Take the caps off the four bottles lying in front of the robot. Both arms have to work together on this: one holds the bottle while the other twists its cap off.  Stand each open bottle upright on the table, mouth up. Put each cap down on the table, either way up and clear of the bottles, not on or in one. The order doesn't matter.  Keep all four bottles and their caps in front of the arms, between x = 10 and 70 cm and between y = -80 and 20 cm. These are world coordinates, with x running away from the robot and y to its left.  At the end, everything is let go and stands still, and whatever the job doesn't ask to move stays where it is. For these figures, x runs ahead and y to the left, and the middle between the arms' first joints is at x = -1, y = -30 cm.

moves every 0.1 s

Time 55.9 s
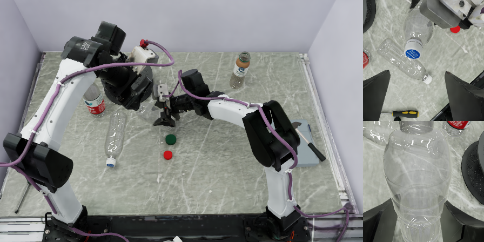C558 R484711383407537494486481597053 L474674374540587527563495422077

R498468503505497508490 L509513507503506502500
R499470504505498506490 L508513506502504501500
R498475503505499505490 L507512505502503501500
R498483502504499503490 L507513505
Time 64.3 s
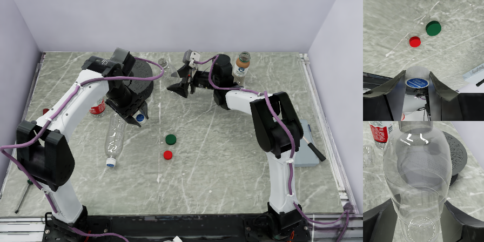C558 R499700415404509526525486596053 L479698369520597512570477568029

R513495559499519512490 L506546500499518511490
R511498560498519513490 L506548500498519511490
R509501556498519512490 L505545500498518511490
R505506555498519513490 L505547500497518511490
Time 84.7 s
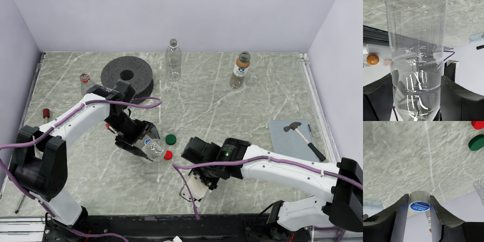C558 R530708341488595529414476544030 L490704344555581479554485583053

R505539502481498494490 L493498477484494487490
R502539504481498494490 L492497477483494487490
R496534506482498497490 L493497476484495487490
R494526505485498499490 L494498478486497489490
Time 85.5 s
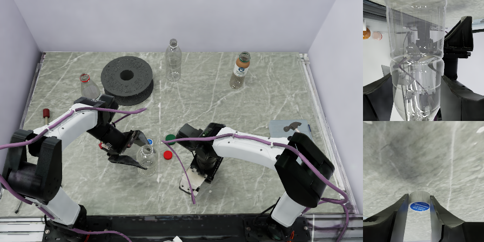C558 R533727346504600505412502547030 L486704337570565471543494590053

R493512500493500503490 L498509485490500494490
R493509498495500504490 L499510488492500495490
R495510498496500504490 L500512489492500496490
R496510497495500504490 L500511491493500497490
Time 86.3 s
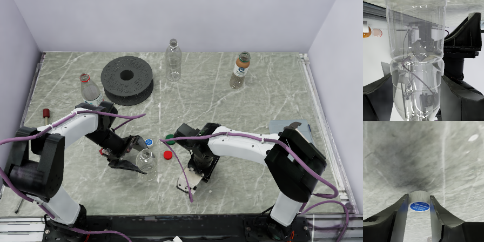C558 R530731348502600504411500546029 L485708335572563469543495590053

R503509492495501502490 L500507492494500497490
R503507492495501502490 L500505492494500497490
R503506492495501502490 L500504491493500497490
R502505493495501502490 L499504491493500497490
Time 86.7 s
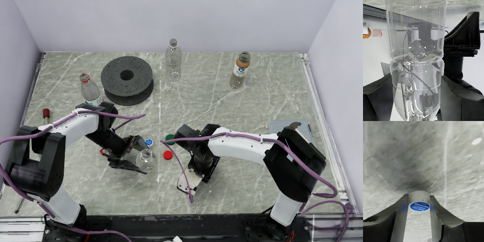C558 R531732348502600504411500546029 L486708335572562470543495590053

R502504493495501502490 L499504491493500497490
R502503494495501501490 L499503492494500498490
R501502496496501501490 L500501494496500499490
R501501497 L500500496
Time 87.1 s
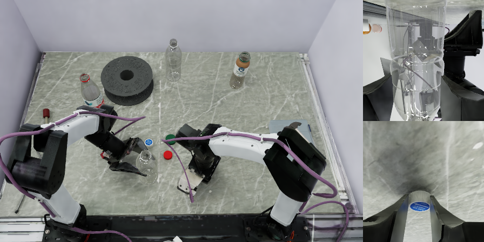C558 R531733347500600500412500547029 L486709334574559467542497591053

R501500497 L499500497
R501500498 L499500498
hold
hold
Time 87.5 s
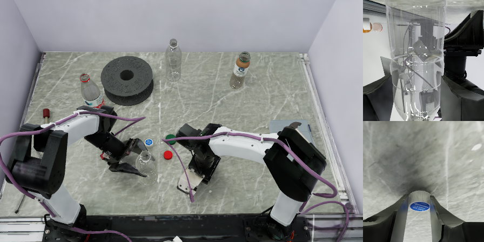C558 R530733346500600499412500547029 L485709333573559466542499591053

hold
hold
hold
hold
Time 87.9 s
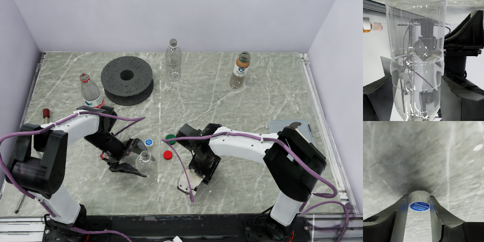C558 R531733346500600499412501547029 L485709333573559466542499591053

hold
hold
R500500501501500500526 L500500500500500500536
R499500501501500500526 L500500500500500500536
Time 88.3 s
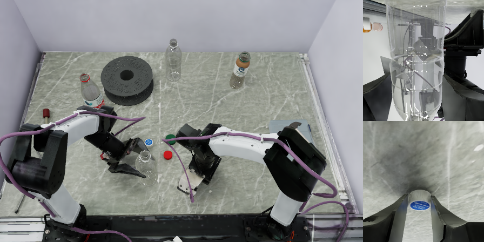C558 R531733346500600499412501547042 L485709333573559466542499591072

R499500501501500500522 L500500500500500500529
hold
hold
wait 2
R500494501 L494498503
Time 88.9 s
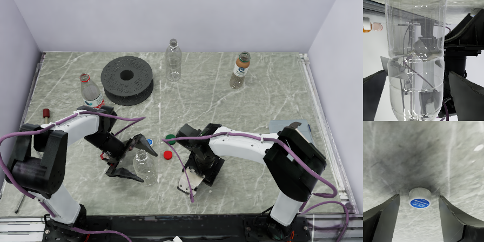C558 R531733346500600499412501547054 L485709333573559466542499591087

R500488501 L488495506
R500477501 L477489511
R499468502 L471484515
R497463503 L471483514503503501500
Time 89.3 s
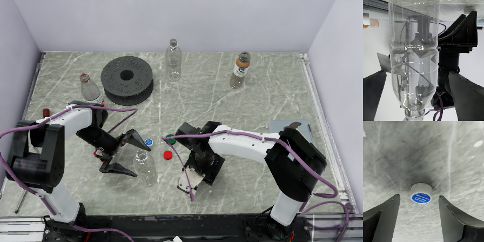C558 R531730346502600498412502547054 L479706337576557468539500592087

R498464502 L474486508502504502500
R500468500 L478489503501505502500
R501473499 L481491501501505502500
R501475499 L483492502501504502500
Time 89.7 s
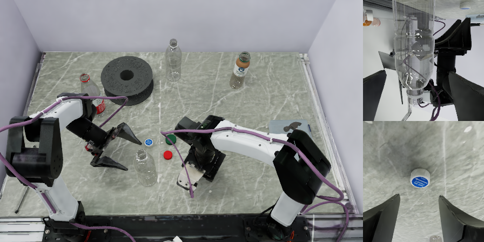C558 R531723346502600498412502547054 L473703340576557468540499592087

R500477500 L486493501501504502500
R500479501 L489494501501503502500
R499480501 L490495501501503502500
R499480501 L490496502501503503500
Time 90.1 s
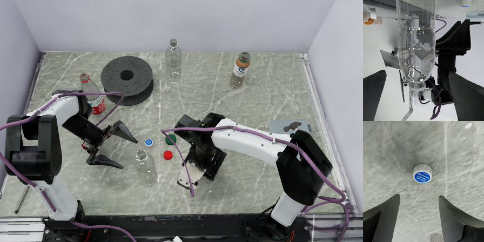C558 R531721346502600497412503547054 L470702341576557467541499591087

R498480502502500502500 L489496503501503503500
R498480502502500503500 L489496503501503503500
R498482502502500503500 L492497501501502503500
R499485502502500503500 L494498500501502502500
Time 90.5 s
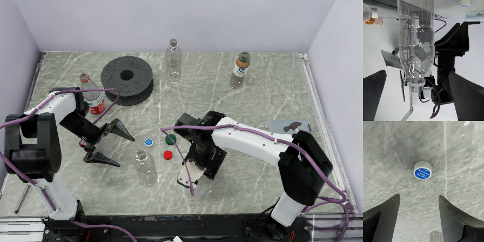C558 R531719346503600497412504547054 L468701342575557467541499591087

R498486502502500503500 L496498499501502502500
R497486502503500503500 L497499500501502502500
R497486502503500503500 L497499500500502503500
R497486503503500503500 L497499500501502503500
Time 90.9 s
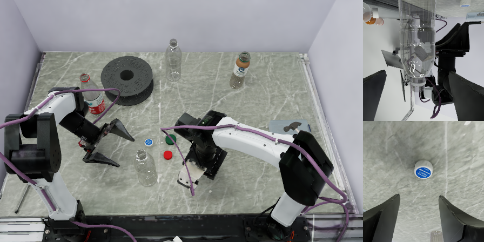C558 R531718346502600497412503547054 L468701342575557467542499591087

R498488503502500503500 L497499500
R499493501
hold
hold
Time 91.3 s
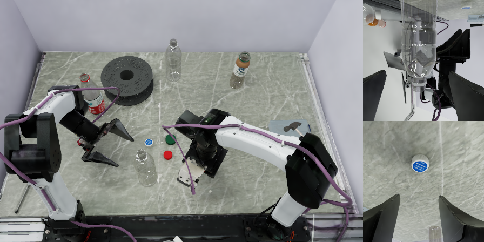C558 R530715346500600499412500547054 L467701341573559466543499590087

hold
hold
hold
hold
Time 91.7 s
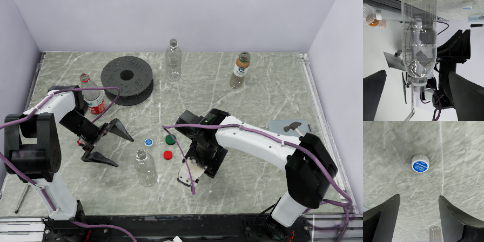C558 R531715346500600499412500547054 L467701341573559466543499590087

hold
hold
hold
hold
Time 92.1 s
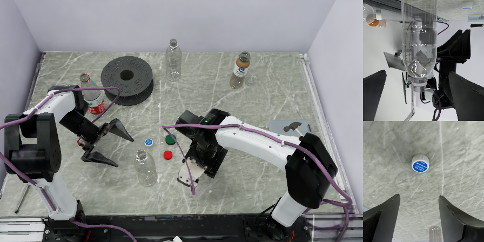C558 R531715346500600499412500547054 L467701341573559466543499590087

hold
hold
hold
hold
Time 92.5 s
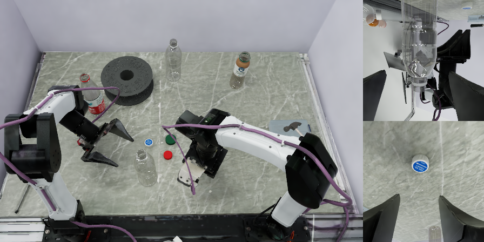C558 R531715346500600499412500547054 L467701341573559466543499590087

done
